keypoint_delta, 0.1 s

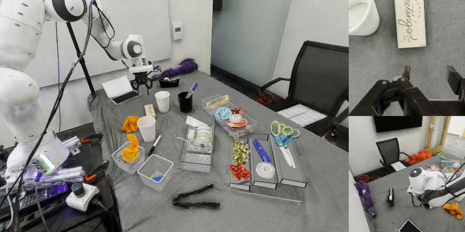R -232 547 1047, 2 96 -27, -99 -2 -16, 55. Camera 628, -4 57 82, 100 7 0

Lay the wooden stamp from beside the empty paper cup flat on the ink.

R515493484515493490509495477
